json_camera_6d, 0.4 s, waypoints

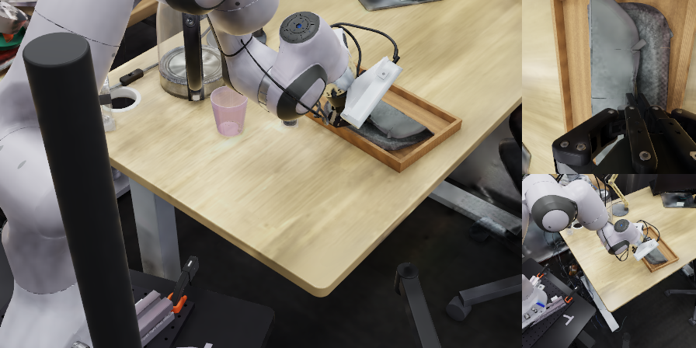R 206 -118 1536, 42 37 83, -60 80 -5, 9. Camera 969, 0 -75 -66
{"arm": {"position": [0.206, -0.118, 1.536], "rotation": [0.680, 0.481, -0.553, -0.603, 0.796, -0.049], "gripper": 0.009}}

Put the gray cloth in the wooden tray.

{"arm": {"position": [0.205, -0.122, 1.537], "rotation": [0.680, 0.486, -0.549, -0.605, 0.795, -0.046], "gripper": 0.000}}
